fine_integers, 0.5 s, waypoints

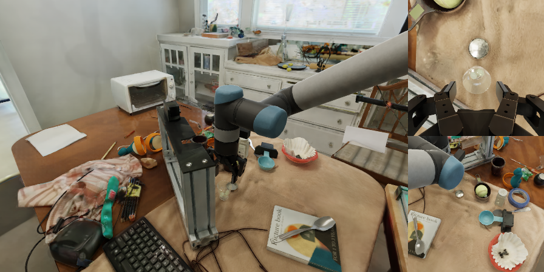R 646 165 100, 0 0 -100, -97 -24 0, 58. Camera 295 576 579, 63 -58 -51, -68 -73 -2
64567,16488,10024,24676,-19420,-74,5809

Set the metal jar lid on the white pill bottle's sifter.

65363,11133,5311,24658,-19408,-125,5785
